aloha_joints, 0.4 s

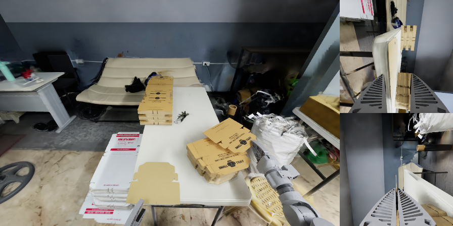R joints -70 -11 25 -83 99 -27 22, 559 -429 149, 100 2 0, 0 0 -100, 1. L joints 86 44 43 -91 -123 -18 -54, 295 148 28, 92 -37 -11, 12 1 99, 67. Base. Camera 52 25 716, 81 0 -59, 0 -100 0
[1.503, 0.765, 0.750, -1.580, -2.141, -0.313, -0.939, 0.56, -1.220, -0.200, 0.444, -1.455, 1.727, -0.474, 0.389, 0.01, 0.000, 0.000, 0.000]

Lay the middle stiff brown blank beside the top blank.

[1.696, 1.019, 0.619, -1.910, -2.196, -0.367, -0.893, 0.36, -1.307, -0.299, 0.485, -1.586, 1.843, -0.669, 0.305, 0.00, 0.000, 0.000, 0.001]
